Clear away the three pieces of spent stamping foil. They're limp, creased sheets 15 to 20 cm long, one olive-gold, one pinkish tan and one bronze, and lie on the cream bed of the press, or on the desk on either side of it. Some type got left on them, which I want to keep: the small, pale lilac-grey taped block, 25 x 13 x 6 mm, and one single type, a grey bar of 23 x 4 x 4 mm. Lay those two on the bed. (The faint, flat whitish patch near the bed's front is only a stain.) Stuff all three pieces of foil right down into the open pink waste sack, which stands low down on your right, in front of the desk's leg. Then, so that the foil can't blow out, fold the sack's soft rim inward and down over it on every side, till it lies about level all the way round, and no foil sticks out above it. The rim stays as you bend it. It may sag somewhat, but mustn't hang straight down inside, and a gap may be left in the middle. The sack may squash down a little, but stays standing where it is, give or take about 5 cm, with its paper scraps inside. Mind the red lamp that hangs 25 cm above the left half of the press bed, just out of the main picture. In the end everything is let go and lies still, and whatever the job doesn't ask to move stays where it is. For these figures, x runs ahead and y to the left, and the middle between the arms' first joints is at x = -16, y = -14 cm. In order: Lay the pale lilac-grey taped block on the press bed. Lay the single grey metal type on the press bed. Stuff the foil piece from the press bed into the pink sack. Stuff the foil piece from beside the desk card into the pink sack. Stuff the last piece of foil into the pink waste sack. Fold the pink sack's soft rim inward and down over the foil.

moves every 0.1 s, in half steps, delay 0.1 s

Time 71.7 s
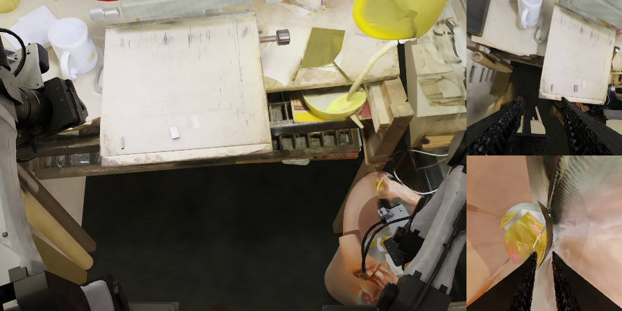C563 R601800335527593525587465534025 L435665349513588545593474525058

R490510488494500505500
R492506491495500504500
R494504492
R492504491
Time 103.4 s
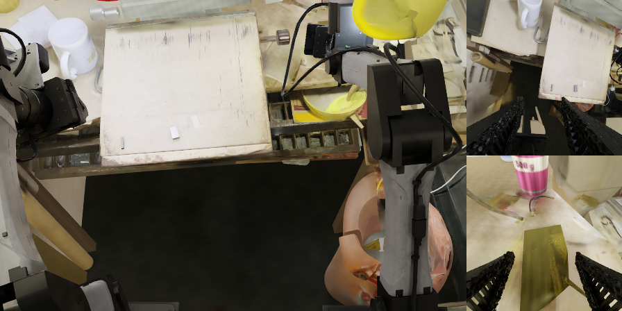C563 R552715433513561578599497486093 L435665349513588545593474525058

R503508510
R503502510
R502508509
R502508506
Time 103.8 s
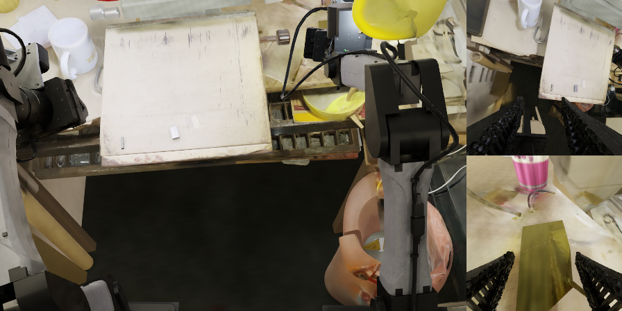C563 R552717434513560579599497486093 L435665349513588545593474525058

R503508503
R503508500
R503508500496502501495
R503508500496502501495
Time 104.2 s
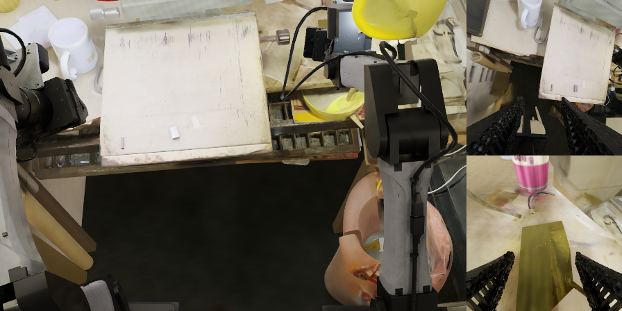C563 R552717435513559580599497486092 L435665349513588545593474525058

R503508500496502501494
R500508500496500501495
R500508497
R499508496
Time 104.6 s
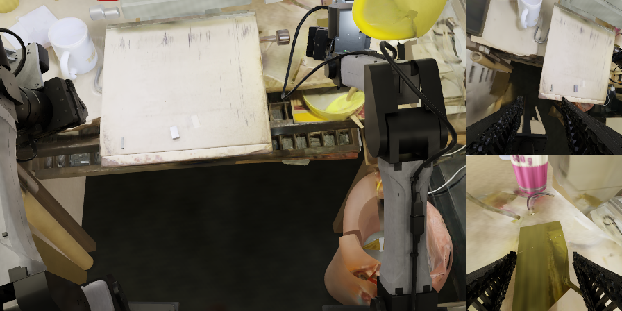C563 R552717435513559580599497486085 L435665349513588545593474525058

R498508494
R498508494
R498508494
R498508494496500501495
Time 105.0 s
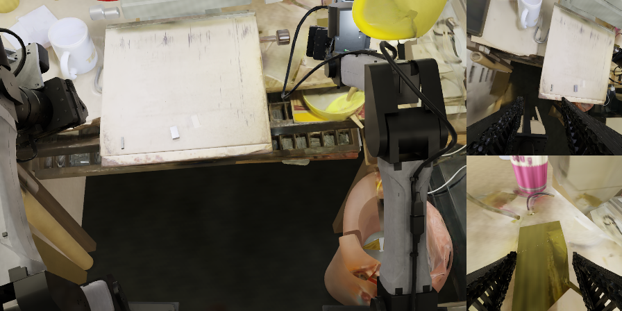C563 R552717435513559580599497486085 L435665349513588545593474525058

R498508494498500501495
R499506496498500501494
R499506496498500501494
R499506496498500501494
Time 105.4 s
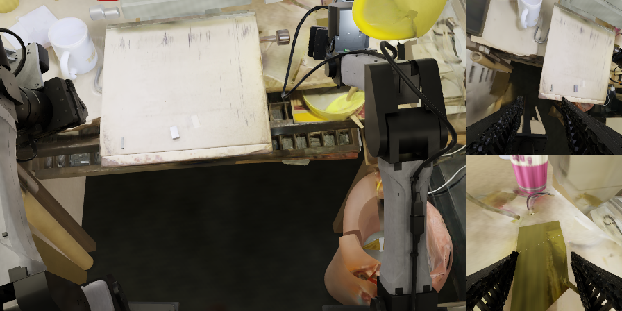C563 R552717435513559579599497486078 L435665349513588545593474525058

R501508494
R501508494
R501508494
R501508494
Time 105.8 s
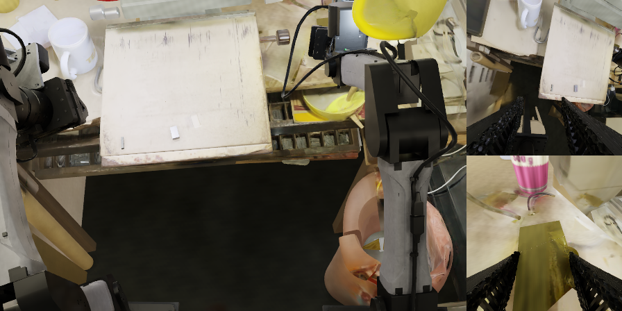C563 R552717435513559580599497486075 L435665349513588545593474525058

R501508494497502500495
R501508494497502500495
R502508493497502500494
R502508493497502500494
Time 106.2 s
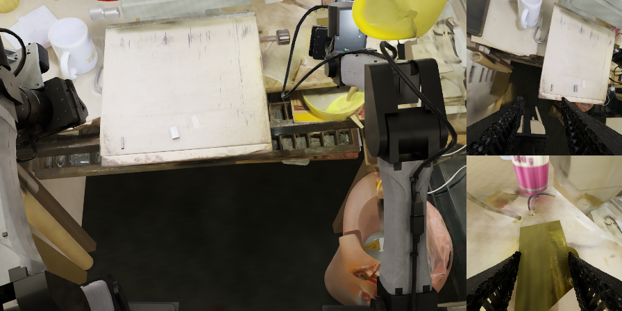C563 R552717435512559580599498486071 L435665349513588545593474525058

R502508493497502500494
R502508493
R502508493
R502510493
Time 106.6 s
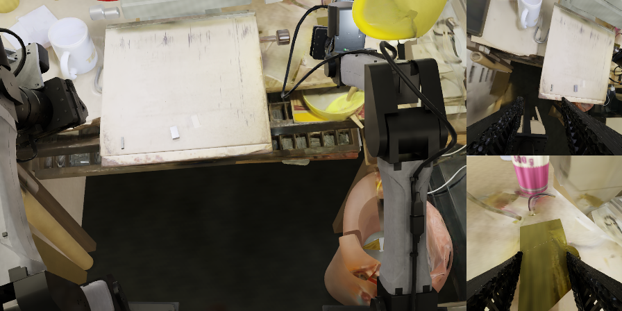C563 R552717436512559580599498486066 L435665349513588545593474525058

R502508493
R502508493497500500495
R502508493497500500495
R502508493497500500495
R502510493
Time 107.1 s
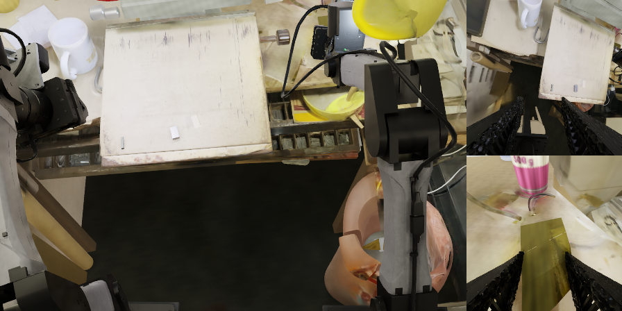C563 R552717436512559580599498486062 L435665349513588545593474525058

R502508493
R502508493
R502508493
R502508493
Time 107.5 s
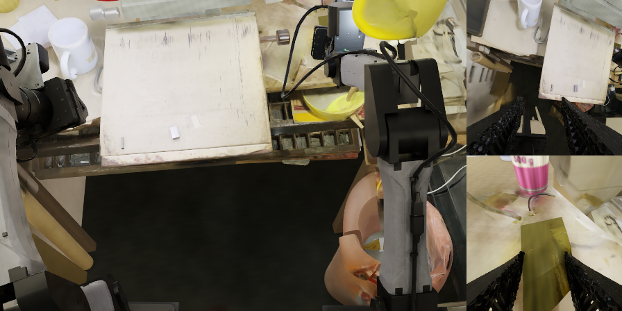C563 R552717436512559580599498486061 L435665349513588545593474525058

R502508493
R502508493
R501508494
R502508493
R502508493
R502508493
R501508494
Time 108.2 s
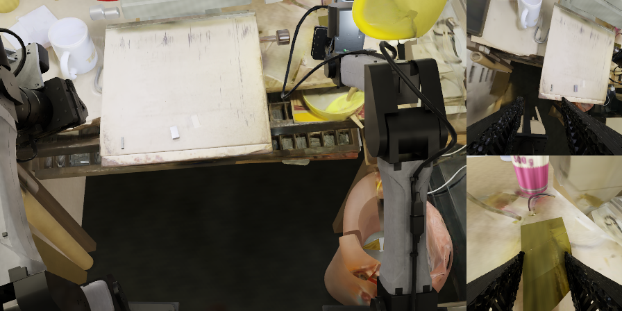C563 R552717436512559580599498486061 L435665349513588545593474525058

R501506494
R501506494
R501506494
R501506494
R501506494
R501506494
R501506494
R501506494
R497506487497504500500
R492506481497510500500
R486506470497516500500
R484506461494524499500
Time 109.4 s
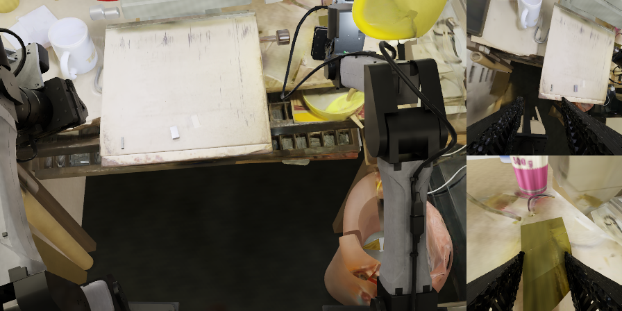C563 R552717435514558581599499484061 L435665349513588545593474525058

R479506455493524498500
R473506455493524501500
R480506462493516501500
R486506473493510501500
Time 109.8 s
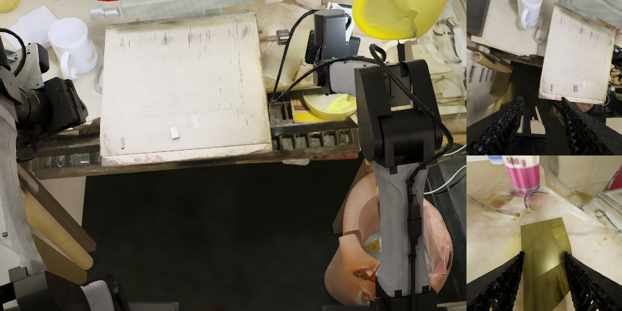C563 R550717431523557579596498473061 L435665349513588545593474525058

R491492479492504499500
R490478482492502499500
R490466482492502499512
R490454485492500499512
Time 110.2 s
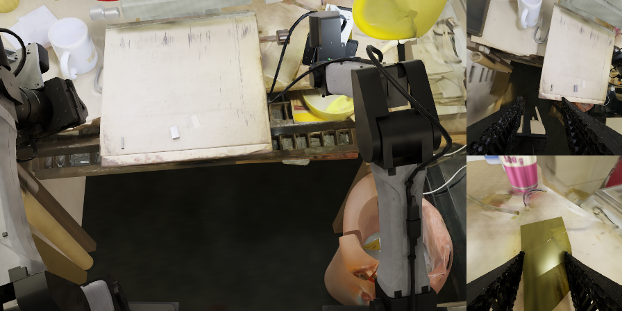C563 R550717430525558578595498470063 L435665349513588545593474525058

R493454495496500498519
R499452506500500500512
R499452511504500499506
R499450514506500501500
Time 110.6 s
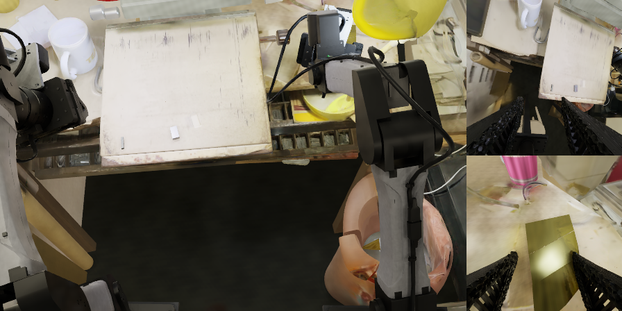C563 R549718428525562574595496471083 L435665349513588545593474525058

R494450515508500501500
R494450515508500501500
R494450515508500501500
R497450515508500501500
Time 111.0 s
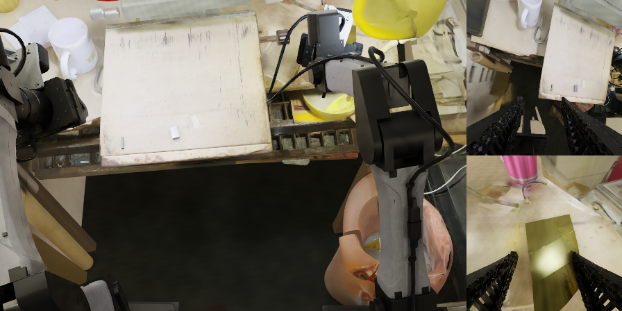C563 R549718427525563574595496471083 L435665349513588545593474525058

R497450515508500501500
R497452515510500500500
R497454518511500501500
R498454520514500501500
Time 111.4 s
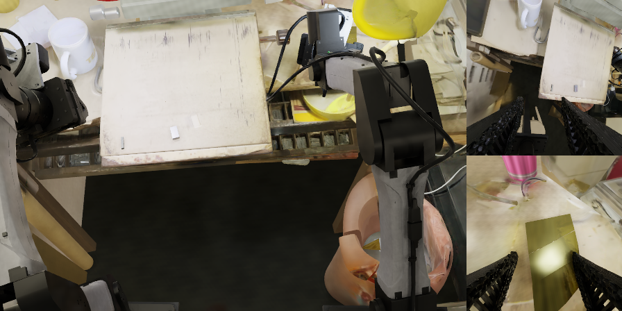C563 R549718426526565572595495471083 L435665349513588545593474525058

R498456520514500501500
R498460520514500501500
R497468518513500500500
R499480514510500500500
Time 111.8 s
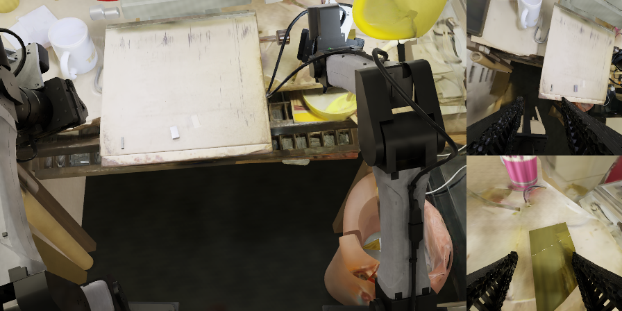C563 R549714428525563573595496470083 L435665349513588545593474525058

R500490510507500499500
R501492507
R501496504
hold
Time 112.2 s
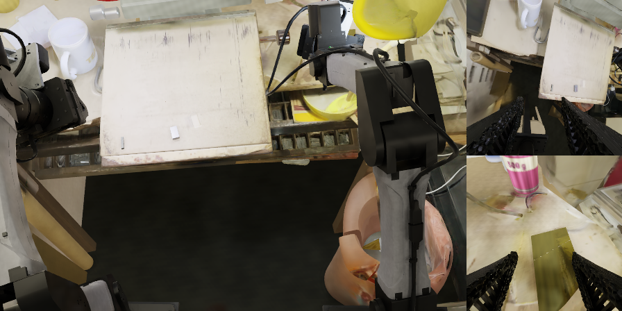C563 R549712429525561575595497470083 L435665349513588545593474525058

hold
hold
R502504499
R503504497
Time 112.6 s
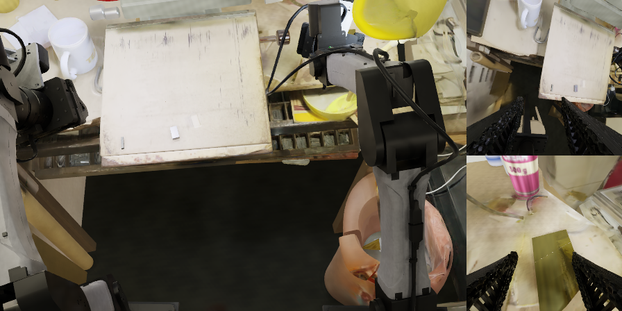C563 R549711429525560576595498470083 L435665349513588545593474525058

R503506497
R503506497
R500506497
R510508502497494500506
R518510506497488500506
R518510509497484500500
R512510508497486503500
R509512508498484504505
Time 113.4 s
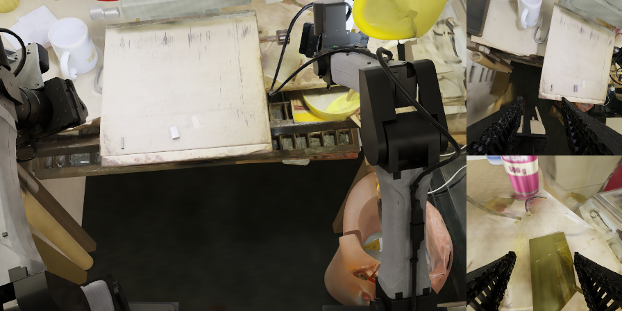C563 R551711430524560576596496473089 L435665349513588545593474525058

R502514509497482505505
R502514509497480505500
R506516511497482505500
R505514509497482505500
